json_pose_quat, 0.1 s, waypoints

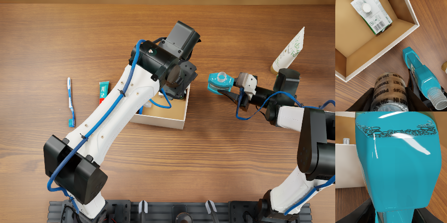R 380 -136 99, 40 88 -25, 91 -36 19, 31. L 340 1 218, 23 -25 -94, 72 -61 34, 31. Camera 31 37 927, 30 0 -95, 1 -100 0
{"right": {"position": [0.380, -0.136, 0.099], "rotation": [0.279, -0.621, -0.490, -0.544], "gripper": 0.031}, "left": {"position": [0.340, 0.001, 0.218], "rotation": [0.166, 0.894, 0.412, 0.053], "gripper": 0.031}}

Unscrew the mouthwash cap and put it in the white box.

{"right": {"position": [0.414, -0.127, 0.082], "rotation": [0.316, -0.666, -0.413, -0.535], "gripper": 0.020}, "left": {"position": [0.381, 0.016, 0.151], "rotation": [0.132, 0.797, 0.588, -0.029], "gripper": 0.020}}
